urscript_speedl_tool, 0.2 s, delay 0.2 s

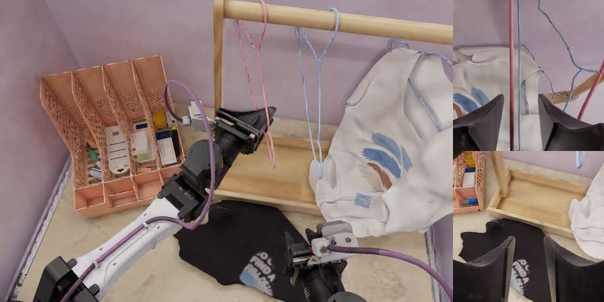R 138 565 126, -14 27 95, 99 -1 14, 36. L 91 545 373, 51 -8 86, 0 -100 -9, 40. Camera 912, 1 88 47, 100 -1 0

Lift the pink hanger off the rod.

speedl(in_tool([0.000, 0.000, 0.000, 0.00, 0.00, 0.00]), a=5) # right
rq_move(151) # right
speedl(in_tool([-0.001, 0.001, 0.002, -0.01, 0.01, 0.00]), a=5) # left
rq_move(255) # left
